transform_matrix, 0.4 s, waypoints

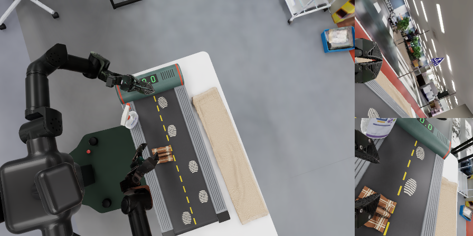R 372 57 160, 45 51 -73, 51 -82 -26, 61. L 452 341 212, 84 -54 4, -48 -78 -39, 0. Camera 490 21 1477, 4 12 -99, 97 -25 1
right matrix: 0.737 0.508 0.446 0.372 0.255 -0.820 0.512 0.057 0.626 -0.263 -0.734 0.160; gripper: 0.061
left matrix: -0.246 -0.482 0.841 0.452 -0.311 -0.783 -0.540 0.341 0.918 -0.394 0.043 0.212; gripper: 0.000

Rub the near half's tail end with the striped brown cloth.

right matrix: 0.903 0.120 0.413 0.394 0.066 -0.988 0.142 0.027 0.425 -0.101 -0.900 0.144; gripper: 0.060
left matrix: -0.246 -0.482 0.841 0.452 -0.310 -0.783 -0.540 0.341 0.918 -0.394 0.043 0.212
